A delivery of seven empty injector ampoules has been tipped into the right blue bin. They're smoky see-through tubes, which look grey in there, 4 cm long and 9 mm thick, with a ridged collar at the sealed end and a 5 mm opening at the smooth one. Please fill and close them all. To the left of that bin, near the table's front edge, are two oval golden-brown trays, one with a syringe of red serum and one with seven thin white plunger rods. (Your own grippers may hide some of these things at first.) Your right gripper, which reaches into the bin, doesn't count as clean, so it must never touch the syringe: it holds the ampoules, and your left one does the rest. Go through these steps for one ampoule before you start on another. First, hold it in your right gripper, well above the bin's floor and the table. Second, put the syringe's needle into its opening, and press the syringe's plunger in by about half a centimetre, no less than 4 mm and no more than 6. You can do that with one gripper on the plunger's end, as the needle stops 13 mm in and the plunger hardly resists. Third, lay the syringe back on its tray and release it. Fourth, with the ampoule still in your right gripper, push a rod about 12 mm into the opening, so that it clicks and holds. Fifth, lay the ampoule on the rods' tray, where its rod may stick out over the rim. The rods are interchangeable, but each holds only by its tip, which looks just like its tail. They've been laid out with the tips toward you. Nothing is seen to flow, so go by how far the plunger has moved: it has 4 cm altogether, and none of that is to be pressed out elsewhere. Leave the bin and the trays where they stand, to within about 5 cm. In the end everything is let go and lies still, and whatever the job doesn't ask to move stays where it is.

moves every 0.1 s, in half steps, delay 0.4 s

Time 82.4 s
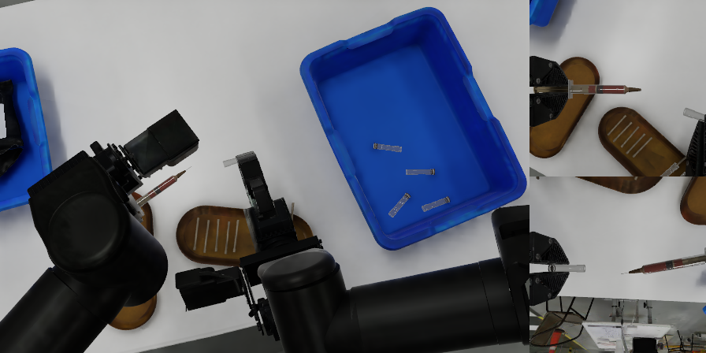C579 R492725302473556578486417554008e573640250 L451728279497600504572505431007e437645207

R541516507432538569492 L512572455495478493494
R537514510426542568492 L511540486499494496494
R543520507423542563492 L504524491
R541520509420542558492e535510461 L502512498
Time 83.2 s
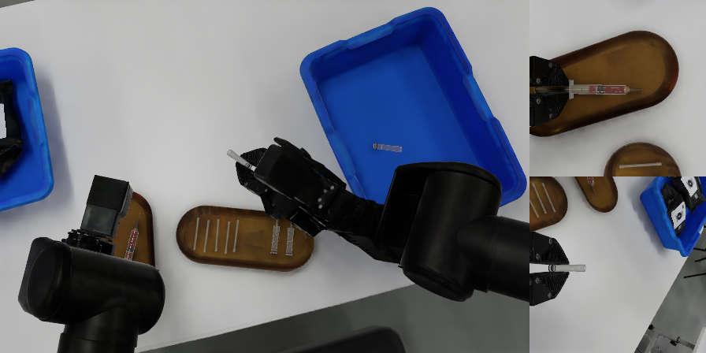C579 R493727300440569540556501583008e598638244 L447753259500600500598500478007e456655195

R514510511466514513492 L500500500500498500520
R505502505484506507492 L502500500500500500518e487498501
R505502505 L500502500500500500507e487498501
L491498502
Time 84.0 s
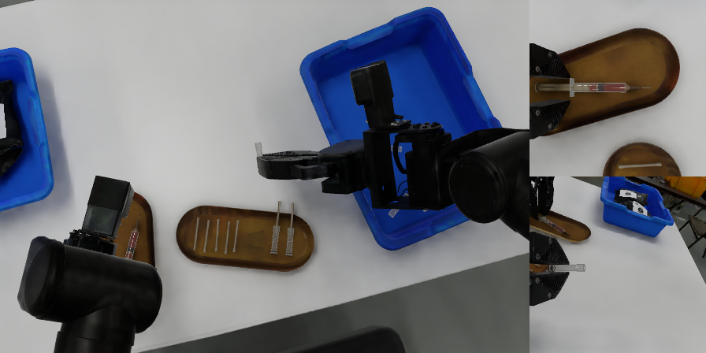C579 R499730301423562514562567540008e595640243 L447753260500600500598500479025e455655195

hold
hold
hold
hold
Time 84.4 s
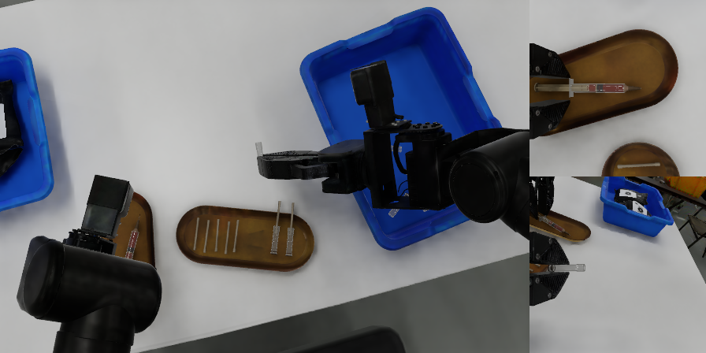C579 R499730301423562514562567540008e595640243 L448753260500600500598500479025e455655195

L500482500
L500464500
L505462505502514500500
L509468506502526500500
L522482513503556503500
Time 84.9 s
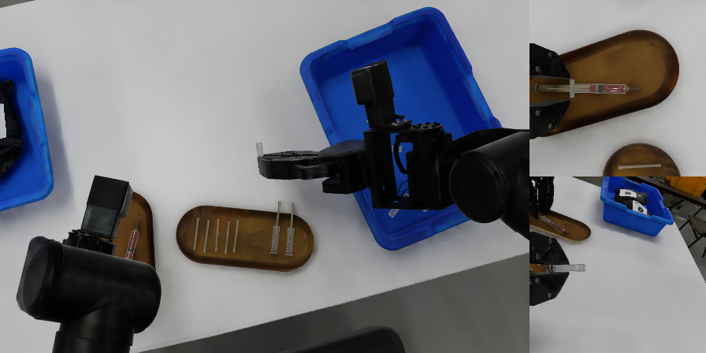C579 R499730301423562514562567540008e595640243 L448752259500600500598500479025e454655195

L532492523507582504500
L540500523507600506500
L538500523507606508500
L537498527508608510495
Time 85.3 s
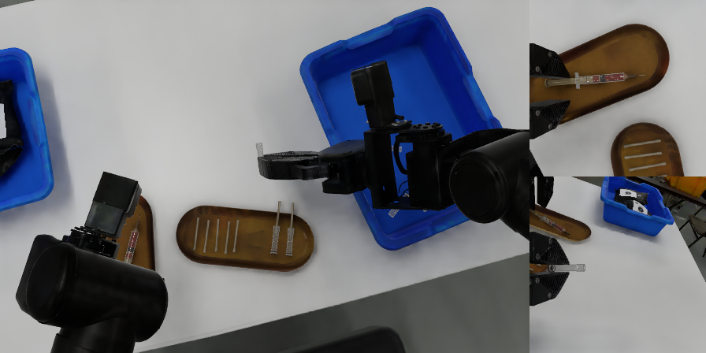C579 R499730301423562514562567540008e595640243 L451746261501600501592499460025e447653194

L536496530508608510495
L540496531508606510493
L536496532510606512495
L538496533510606512495
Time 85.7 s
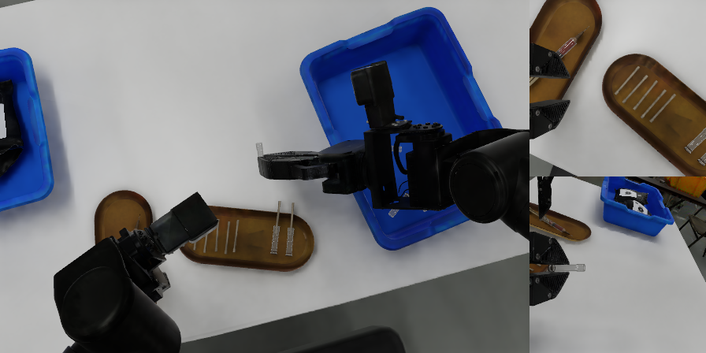C579 R499730301423562514562567540008e595640243 L462746265502600506540505409025e434649196

L537496535509606514500
L539496539511604517500
L546494541511606515500
L550492542511606517495
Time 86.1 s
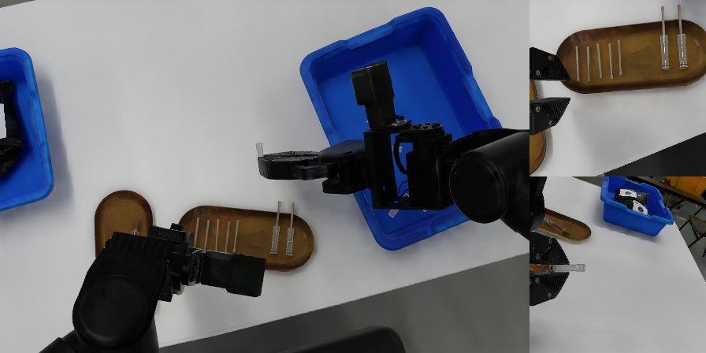C579 R499730301423562514562567540008e595640243 L474747269503599510464510407019e428642205

L545490545510604519495
L542496540509584516495
L533500536509566514500
L520514521507540508500
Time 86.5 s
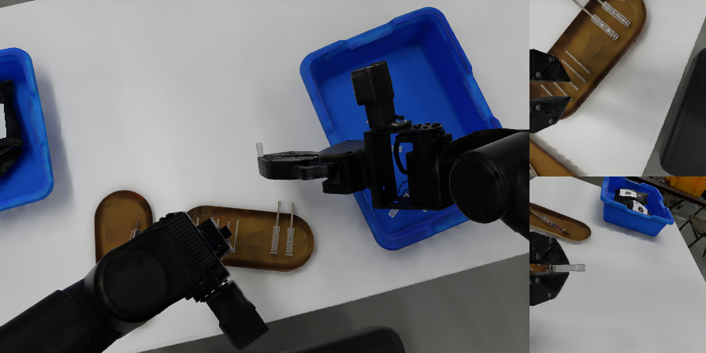C579 R499730301423562514562567540008e595640243 L483747274502599515409508460016e431635219

L510524510503518505500
L502518502499506504500
L504506499
Le501508494
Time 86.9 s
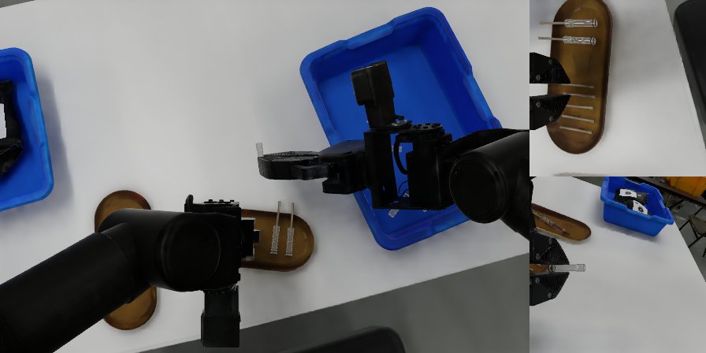C579 R499730301423562514562567540008e595640243 L490748280503598519400501507012e440630229

Le497508493
hold
L498502498
hold
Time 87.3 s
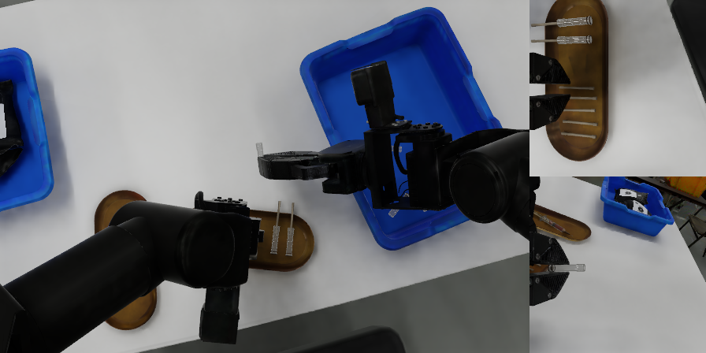C579 R499730301423562514562567540008e595640243 L490750281502598519401500510012e444630230

hold
hold
hold
hold
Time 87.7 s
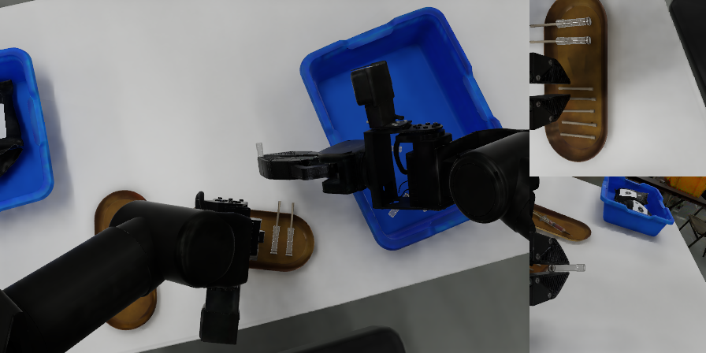C579 R499730301423562514562567540008e595640243 L490750280502598518400500510012e444631230

L500502498
L502504498
L502510498
L504514499
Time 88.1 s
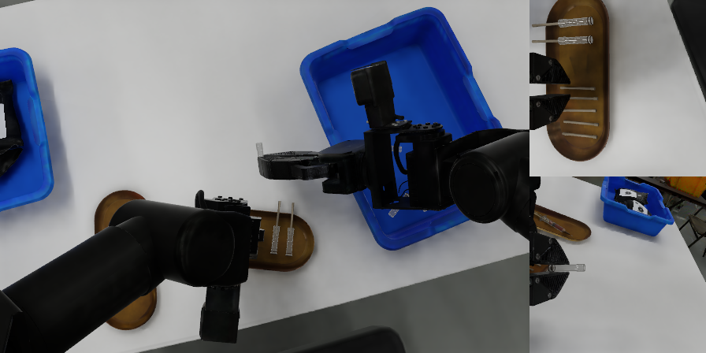C579 R499730301423562514562567540008e595640243 L490750280501598519400500510012e444631230

L502516498
L504516499
L502512500
L502508498
hold
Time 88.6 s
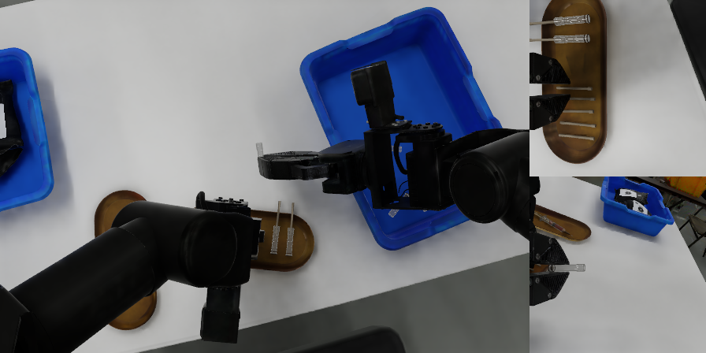C579 R499730301423562514562567540008e595640243 L490753280501598518400500510012e446632230

hold
L502500502500500498488
L502500502500500498488
L498500502502500500493
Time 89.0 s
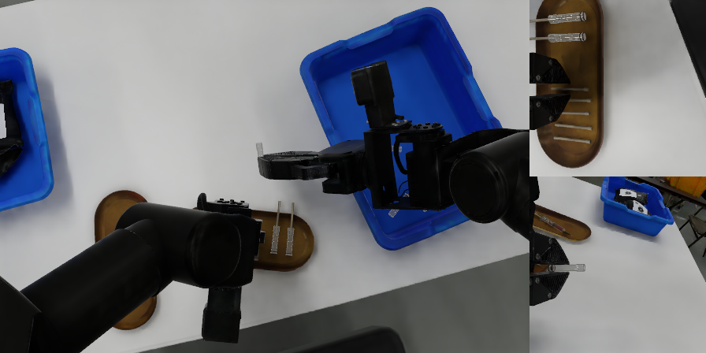C579 R499730301423562514562567540008e595640243 L490754280501598518400500510012e447633229

Le497508493
hold
L503502497
hold
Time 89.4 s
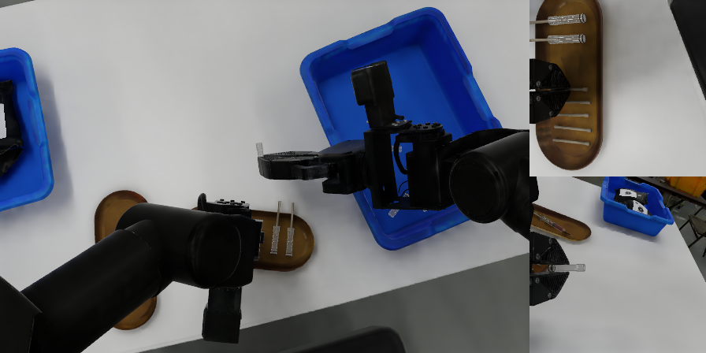C579 R499730301423562514562567540008e595640243 L491754280502598519400500510002e447633229

hold
hold
L498486500
L498474500
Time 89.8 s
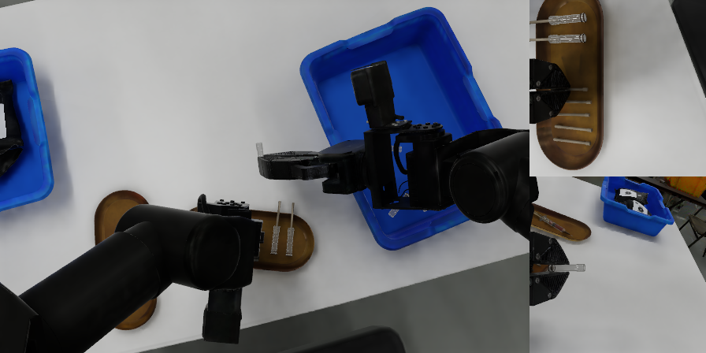C579 R499730301423562514562567540008e595640243 L491754280502598519400500510003e447633229

L494438519503500497498
L485410540506498493498
L474388593518492483498
L466382630528488475498
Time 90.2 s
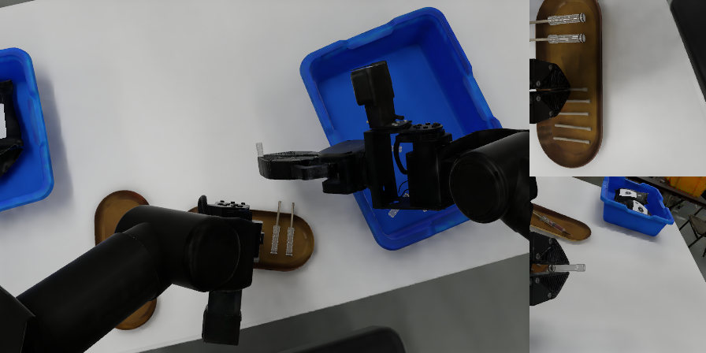C579 R499730301423562514562567540008e595640243 L490752279502598519401500510003e444632229

L481396651536484467498
L503416656539484461498
L530454615535486461498
L544480581530486464498
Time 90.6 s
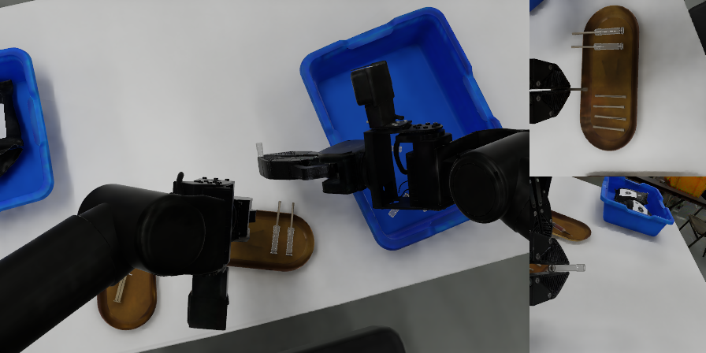C579 R499730301423562514562567540008e595640243 L488733293512595528401510507003e434627229

L543504526518492473498
L533508501512496482498e508536471
L515508489506498491498e499526475
L505508485
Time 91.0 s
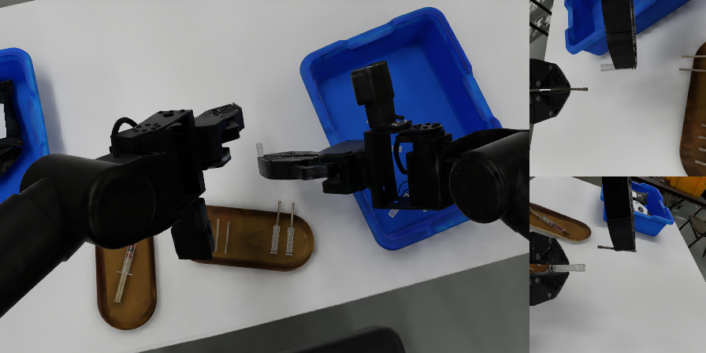C579 R499730301423562514562567540008e595640243 L492721319532578554407536503003e430625228

L502504490
L501500496
hold
hold
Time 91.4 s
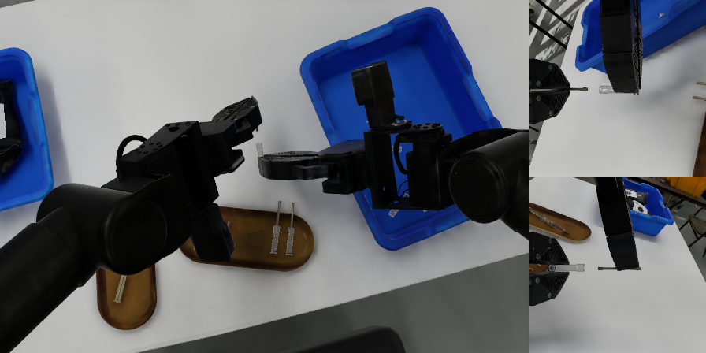C579 R499730301423562514562567540008e595640243 L497723319537572558410543503003e431630224

L498498502
L497496503
L500498502
hold
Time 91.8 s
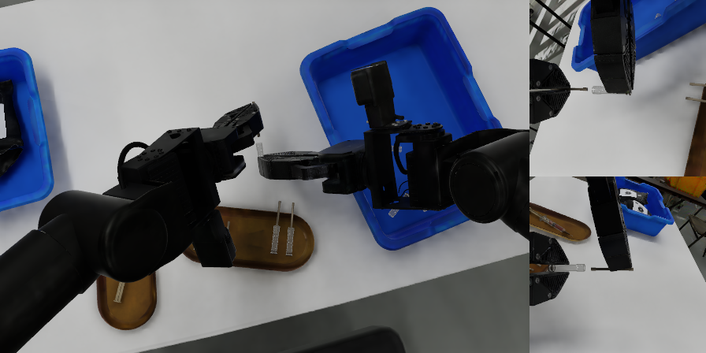C579 R499730301423562514562567540008e595640243 L497723317537572558410543503003e431631224

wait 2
L500500498
L501500494
L500504490
L499506487
L500506490
L500504492
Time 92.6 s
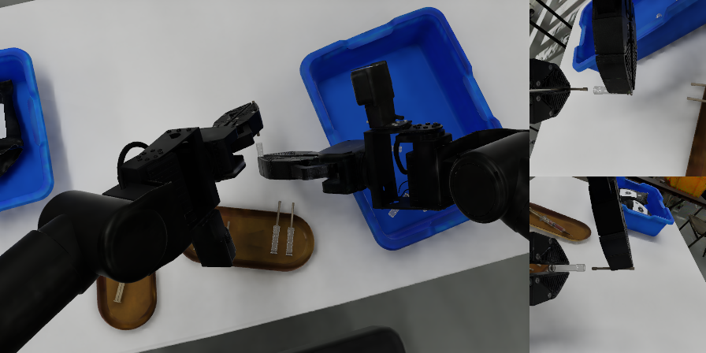C579 R499730301423562514562567540008e595640243 L497723317537572559410543503003e431631223

L499502496
L499504496
L499504496
L501504496
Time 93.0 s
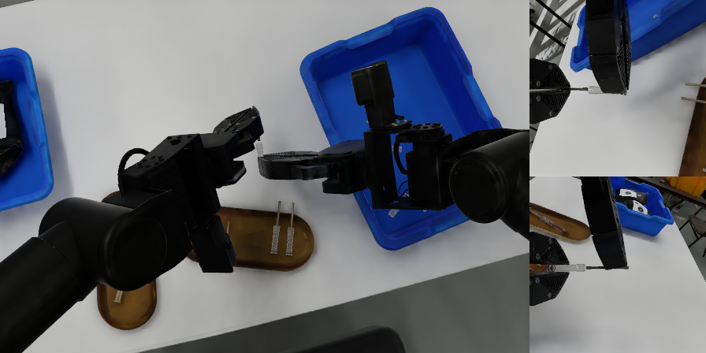C579 R499730301423562514562567540008e595640243 L497723316537572559410544503003e430632222

hold
L498502498
hold
hold
hold
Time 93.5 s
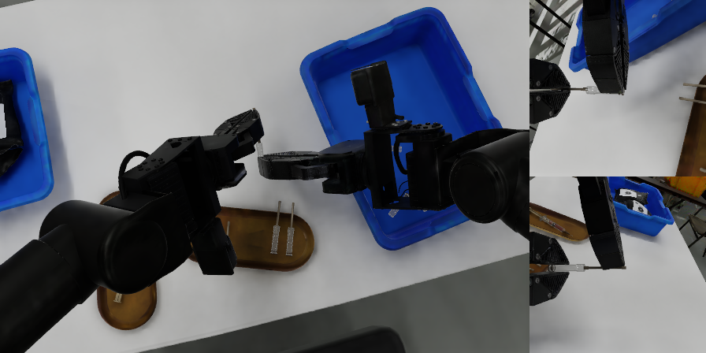C579 R499730300423563514562568540008e595640243 L497724315537572559410544503003e430632222

hold
L500500502
L499500504
hold
hold
L500498500
hold
L500500500
hold
L500500498
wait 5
L501502496
L502504492
L502506490
L503506488
L500504490
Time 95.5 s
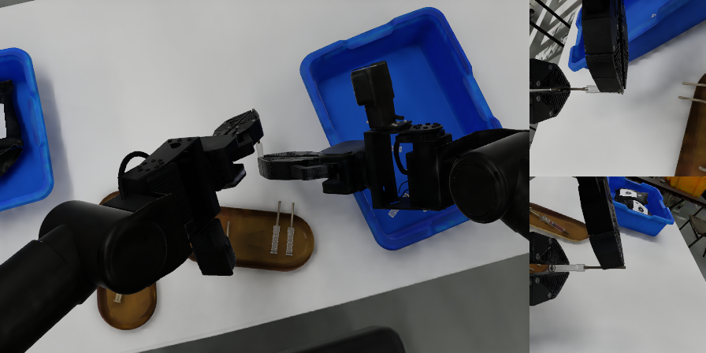C579 R499730300423563514562568540008e595640243 L497724315537572559410543503003e430632222

L501506488
L502506490
L502504492
L501502494
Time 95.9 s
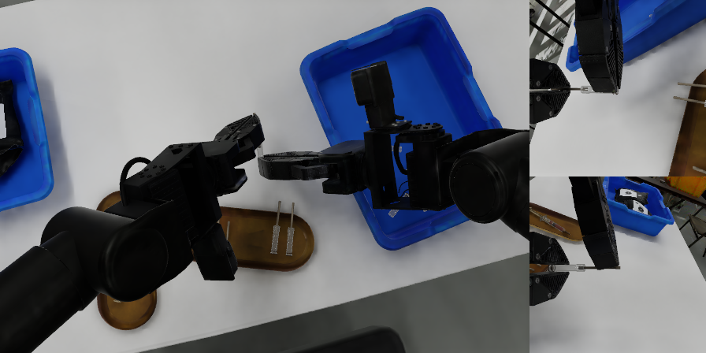C579 R499730300423562514562568540008e595640243 L497724313537572559410544503003e429632221

L501504494
L503504497
L503504497
L501504496
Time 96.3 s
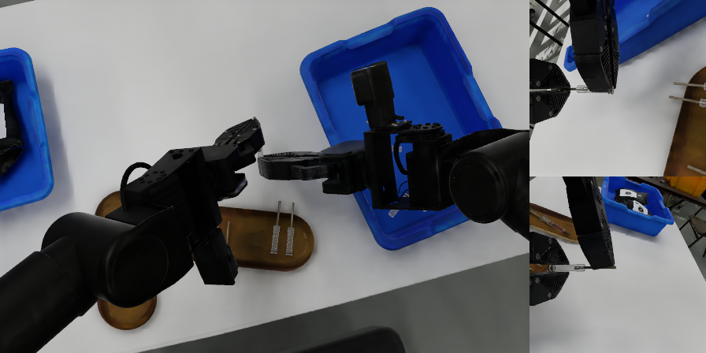C579 R499730300423562513562568540008e595640243 L497725312537572559410543503003e429633220

L501502496
L501502496
L503502497
L503502497
L501502496500500500525
L500502498500500500525
L498498498500500500521
L493488503500498500508
L484476490497494497500
L475464482493490494500
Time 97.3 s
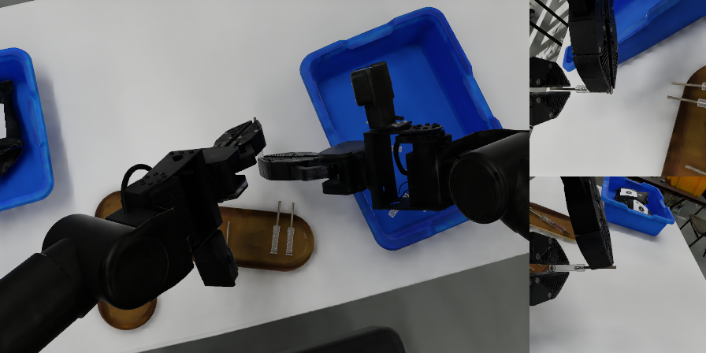C579 R499730300423563514562567540008e595640243 L498726311537572558410543503018e428633220

L458468468479468483500
L448476458465450474500
R498500489511512496493 L438488446456432468500
R499500477522524493493 L433496442450420465500
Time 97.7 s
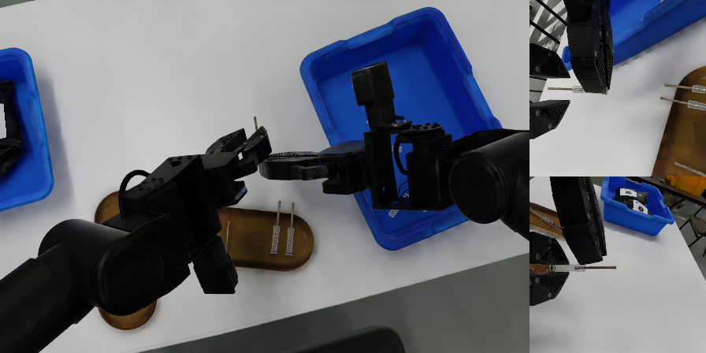C579 R499730300423563514562567540008e596640242 L496723308536574557411545499026e425633217

R498508426511532480493 L436502435448414464500
R500516398499540467493 L436504435450410468500
R490526385481540457493 L439502431453408473500
R486548378464540451493 L442502430454408476500
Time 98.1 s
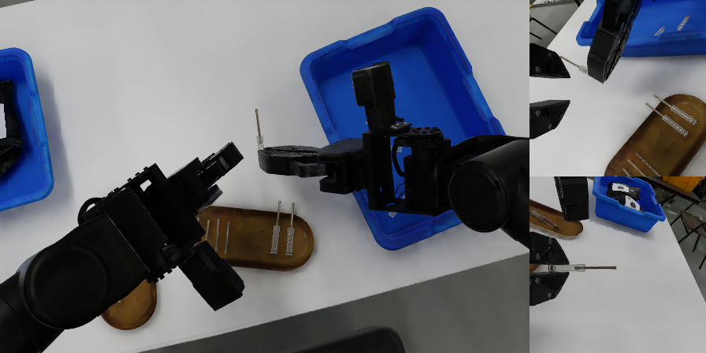C579 R499729303426563523566563540008e597642239 L486719299530582549429554454026e418633208

R476562405453530455493 L446502431457404480500e537542453
R473574427443520459493 L447500435460402485500e552544468
R485560476464512476493 L457512435464402486500
R481538504487504493493 L452522438467400491500
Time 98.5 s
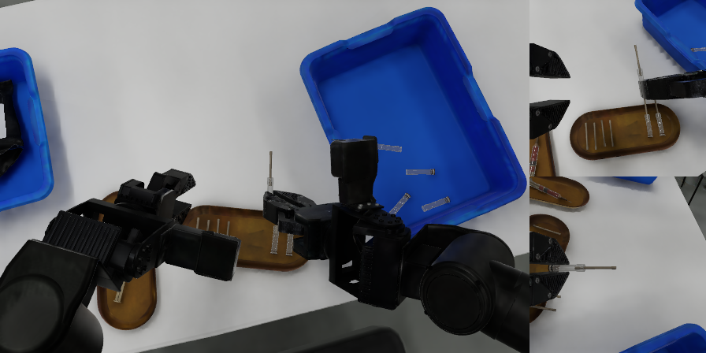C579 R502737283464586536593535510008e595648225 L471720285519593532496533406026e419640195

R496530501 L452554438470398497500
R497520497 L452582440471398500500
R497510497 L465602445475416501500
R497508497 L476610450479432502500
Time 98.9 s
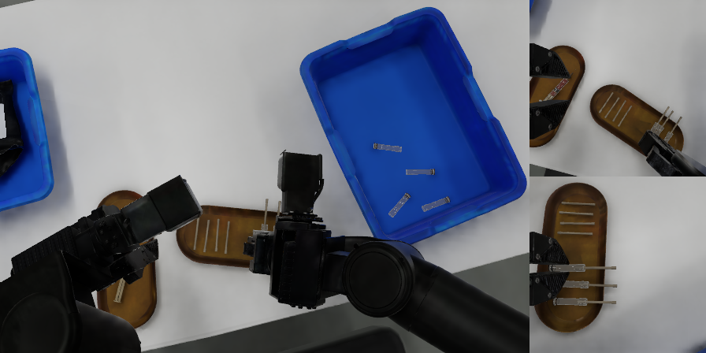C579 R499750274483598514598518494008e579652226 L458723271509598516563507423026e430648191

R498504500500500500514 L495586466488460499500
R496500499500500500508 L508560481495480497500
R496500499500500500505e505496513 L508536493498492498500
Re505494515 L503522495
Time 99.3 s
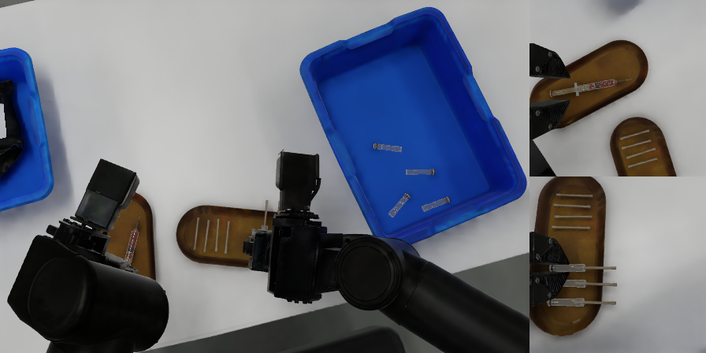C579 R499753274484598513598517494008e576652227 L446741262498600503596502471026e447654192

R503500503 L503512497
R504500501 L501508496
L500504498
hold
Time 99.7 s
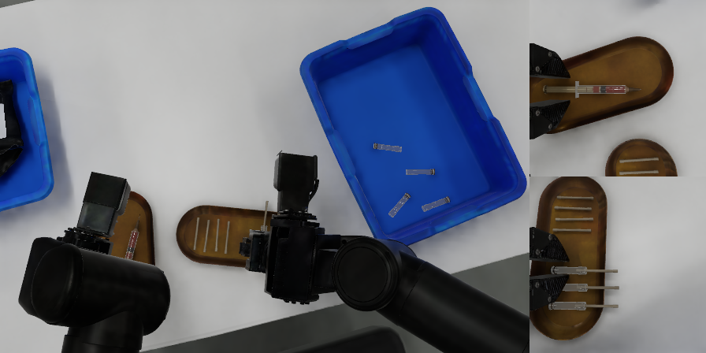C579 R498753273483598513598518494015e576652228 L447749260500600501598501479026e456655194

hold
hold
hold
hold
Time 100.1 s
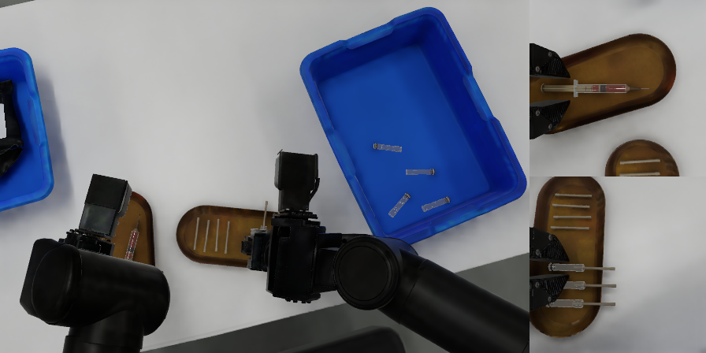C579 R499753274484598513598517494015e577652229 L447750259500600501598500479026e457655194

hold
hold
hold
hold
